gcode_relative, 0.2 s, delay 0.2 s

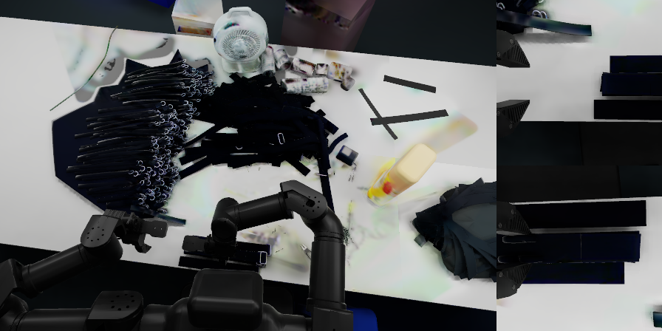R 232 40 42, 0 0 -100, 100 -8 0, 35. L 256 315 111, 0 -1 -100, -100 9 0, 42. Camera 79 -48 1267, 39 1 -92, 5 -100 1

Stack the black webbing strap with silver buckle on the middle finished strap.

T1 G91 G1 X-0.4 Y0.1 Z-0.1 A-0.1 B0.3 C-0.3 S50.4
T2 G91 G1 X0.0 Y0.0 Z0.0 A0.0 B0.0 C0.0 S41.7
